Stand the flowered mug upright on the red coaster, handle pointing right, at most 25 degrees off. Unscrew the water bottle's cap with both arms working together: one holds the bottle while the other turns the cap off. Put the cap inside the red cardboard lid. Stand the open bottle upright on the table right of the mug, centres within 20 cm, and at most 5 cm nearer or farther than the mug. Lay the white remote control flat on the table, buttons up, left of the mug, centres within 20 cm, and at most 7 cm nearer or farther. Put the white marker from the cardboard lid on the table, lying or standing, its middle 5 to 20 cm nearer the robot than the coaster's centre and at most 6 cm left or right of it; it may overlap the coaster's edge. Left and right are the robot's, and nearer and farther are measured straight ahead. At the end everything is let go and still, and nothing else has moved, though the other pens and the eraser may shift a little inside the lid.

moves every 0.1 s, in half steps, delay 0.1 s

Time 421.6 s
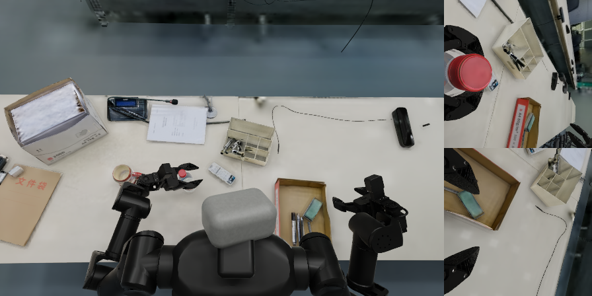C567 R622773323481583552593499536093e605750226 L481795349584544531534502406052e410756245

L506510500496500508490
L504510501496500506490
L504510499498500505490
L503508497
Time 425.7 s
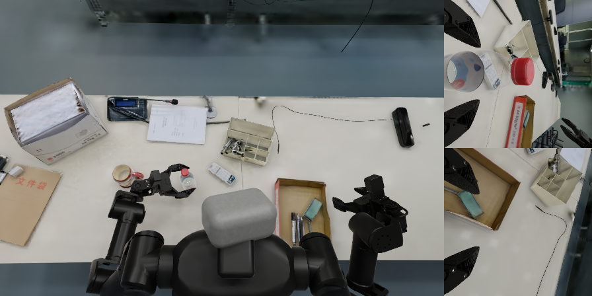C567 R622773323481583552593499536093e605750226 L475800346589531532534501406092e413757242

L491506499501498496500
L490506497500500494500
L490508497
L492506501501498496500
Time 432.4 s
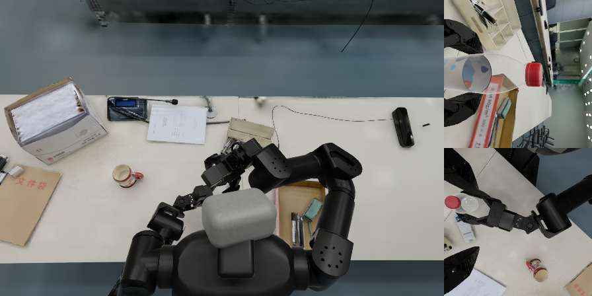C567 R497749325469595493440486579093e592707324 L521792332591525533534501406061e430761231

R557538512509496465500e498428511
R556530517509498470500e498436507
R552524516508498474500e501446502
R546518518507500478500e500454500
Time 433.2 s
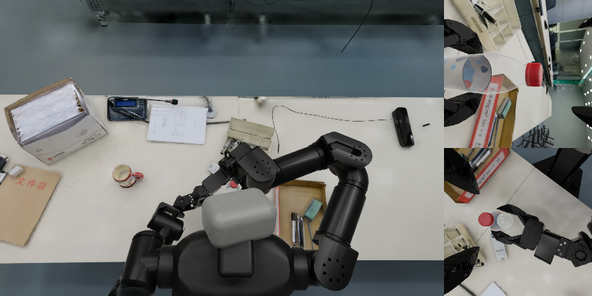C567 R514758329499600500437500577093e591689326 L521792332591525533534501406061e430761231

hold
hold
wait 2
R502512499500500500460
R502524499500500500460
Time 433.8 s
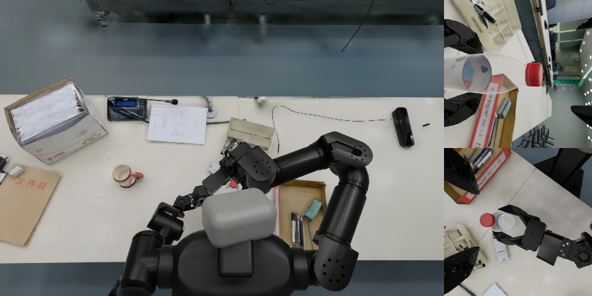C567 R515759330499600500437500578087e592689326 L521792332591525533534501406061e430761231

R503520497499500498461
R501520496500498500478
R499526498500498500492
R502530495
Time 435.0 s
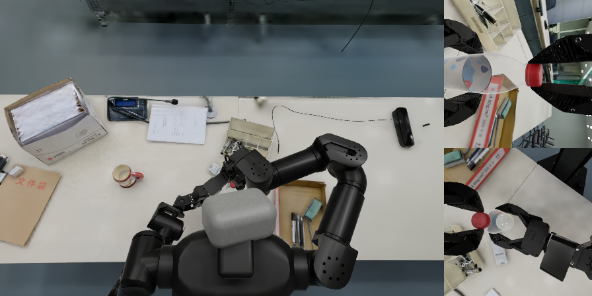C567 R515767329500600500437500577031e593692325 L521793332591525533534501406061e430761231

R500500500500476500490
R499500498500452500490
R503500501500434500490
R503500501500422500490
R505500502500420500490
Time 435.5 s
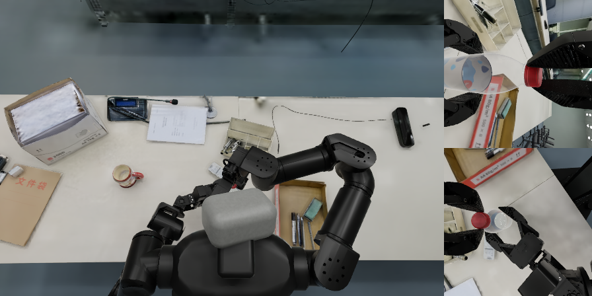C567 R514767329499600500408500539031e597690323 L521793332591525533534501406061e430761231

R505500502499418498490
R505500502499418498490
R506500504499420498490
R504500505500440500490
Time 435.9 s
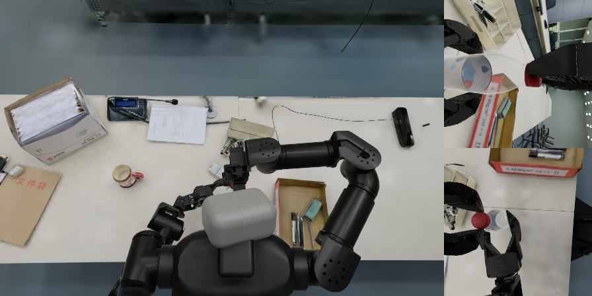C567 R515767329500600500403500477031e598688323 L521792331591525533534501406061e430761231

R503498503500458500490
R503496503502462499490e481486507
R501496502501462497490e477486508
R501496502499462498490
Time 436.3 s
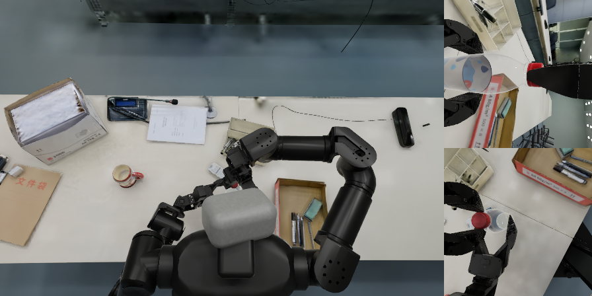C567 R515766329500600500414500449031e594686324 L521793331591525533534501406061e430761231

R501496502500462500490
R501494502500462500490
R500492500500462500490
R500490500500478500490
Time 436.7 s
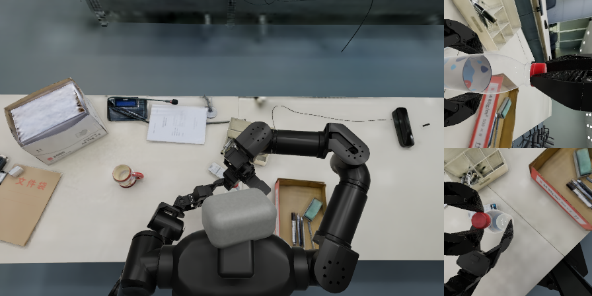C567 R515765330500600500433500426031e590685326 L521793332591525533534501406061e430761231

R498486501
R500478500
R500472500
R509474501
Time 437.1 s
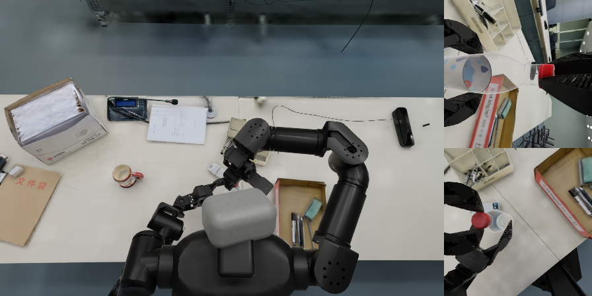C567 R515762329500600499434500424031e590683326 L521793332591525533534501406061e430761231

R520478504
R526480502
R523480500
R523480500
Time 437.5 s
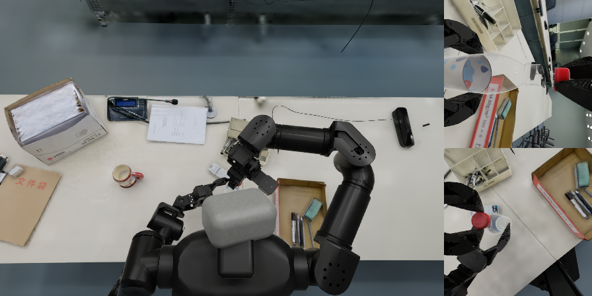C567 R519758329500600500434500425031e592681324 L521793332591525533534501406061e430761231

R523480500
R513488502
R504496501
hold
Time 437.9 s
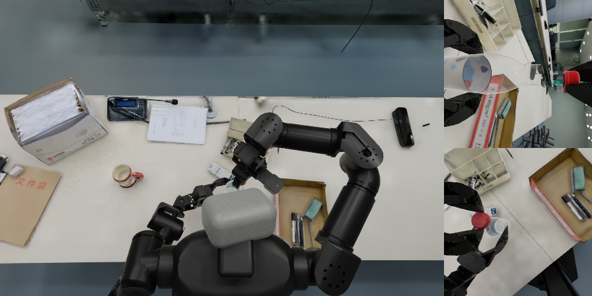C567 R522756330500600500434500425031e596679323 L521793332591525533534501406061e430761231

hold
R515510507499506498490e509500497
R552542529499522496490e537504483
R603584553497540497490e569512466
R656618560496554495490e594520447
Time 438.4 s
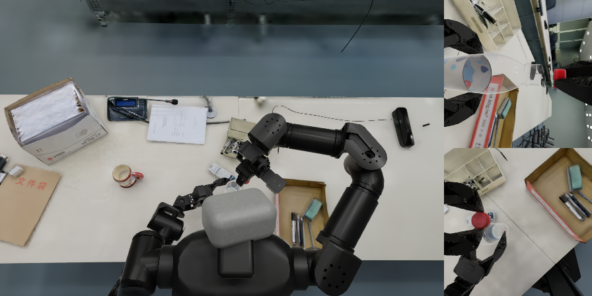C567 R531764335500600499424500435031e603681318 L521793332591525533534501406061e430761231

R697640544496562493490e605526430
R720650511492560494490e606530415
R720646475490554497490e595532408
R693628446492546496490e579530409
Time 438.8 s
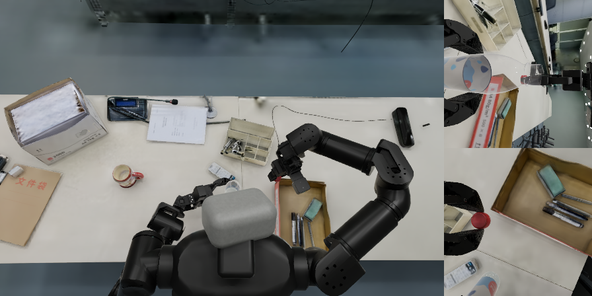C567 R573794340502600495404500471031e621686305 L521793332591525533534501406061e430761231

R647600435493534498490e558524423
R588560449494520500490e534516450
R535522479497510499490e512506479
R505504496
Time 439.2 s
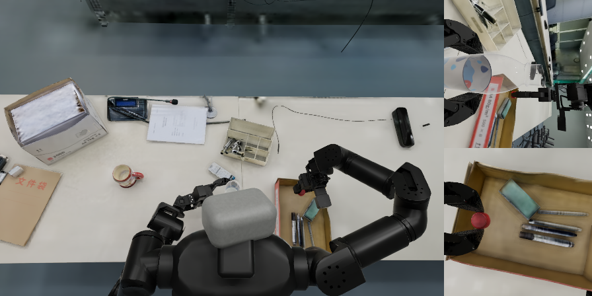C567 R594808331501600491401500487031e631690293 L521793332591525533534501406061e430761231

hold
hold
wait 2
R502510499
R500518500
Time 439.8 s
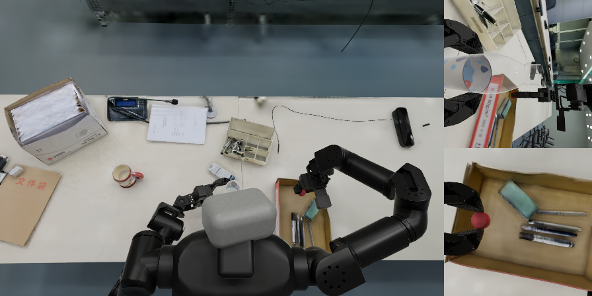C567 R593808331501600491401500488031e631690293 L521793332591525533534501406061e430761231

R502526499
R502528499
R502530499
R502530499
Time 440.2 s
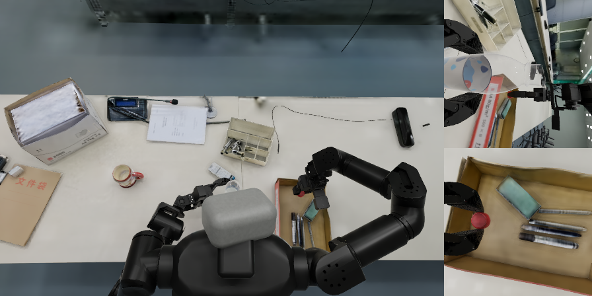C567 R593814331501600491401500488031e630692295 L521793332591525533534501406061e430761231

R502530499
R502520499
R502520499
R501524502
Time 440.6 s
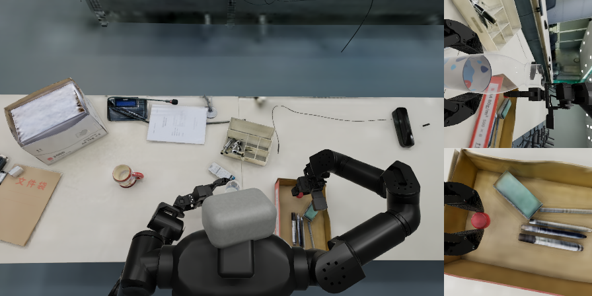C567 R593819331501600491401500488031e628694297 L521793332591525533534501406061e430761231

R502530499
R502530499
R501526497
R501518497
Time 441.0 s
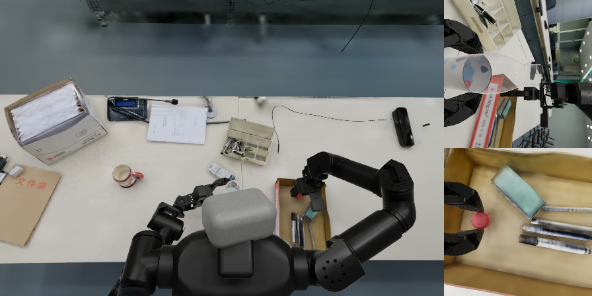C567 R593824330501600491401500488031e627696299 L521793332591525533534501406061e430761231

R502516499
R503516501
R503510501500498500514
R503502501500498500514
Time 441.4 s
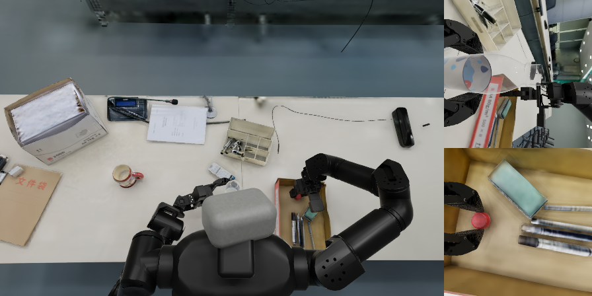C567 R594827330501600491401500487031e626697300 L521793332591525533534501406061e430761231

R501500502500500500512
R501500502500500500505
hold
hold
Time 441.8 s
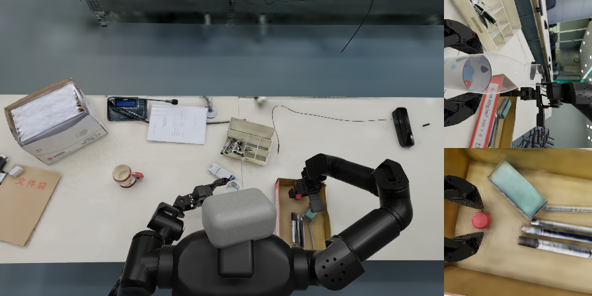C567 R594827330501600491401500487043e626697299 L521793332591525533534501406061e430761231

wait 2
R500488500
R500476500
R498470501
R499468503
R499470503
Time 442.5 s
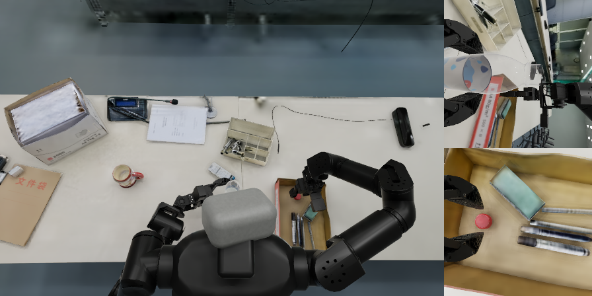C567 R594822330502600491401500487043e627695298 L521793332591525533534501406061e430761231

R497476503503500501486
R496482501500500500485
R498490501500500500489
R499496503
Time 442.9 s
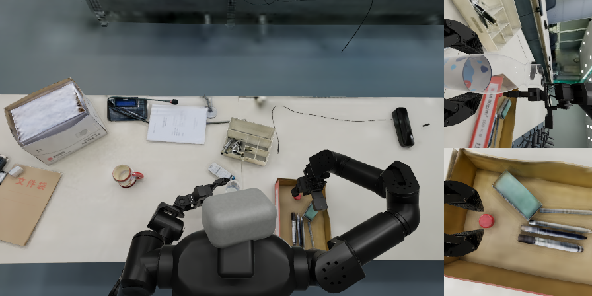C567 R594818330501600491401500487030e628694296 L521793332591525533534501406061e430761231

hold
hold
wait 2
L481504513498494501490e497498497
L427514546496478499490e487494492
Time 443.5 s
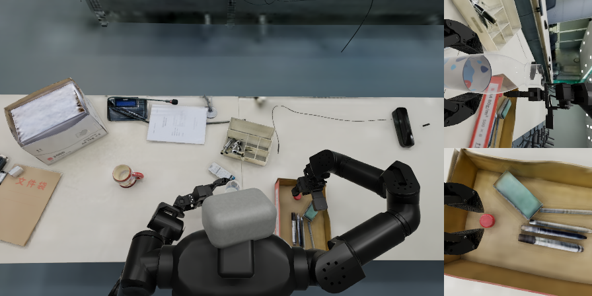C567 R594818330501600491401500487029e629694296 L520793332591525534535500406061e429761231

L352526587496458499490e474486486
L280536610495442504490e464478481
L229530610496432506490e460474476
L202512594500428506490e459470474
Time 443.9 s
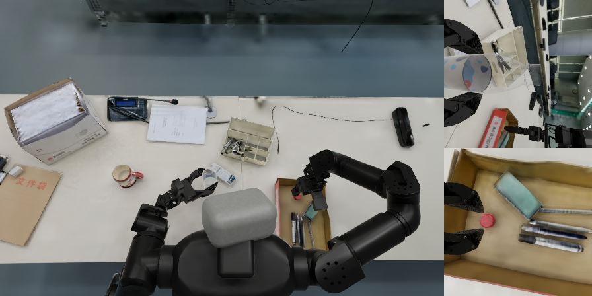C567 R594818330501600491401500487029e629694296 L482796353572525565568497426061e424758228

L210496568502434506490e462470475
L258484541504448505490e468476481
L342484521504466505490e481484488
L434494504501486504490e492492494
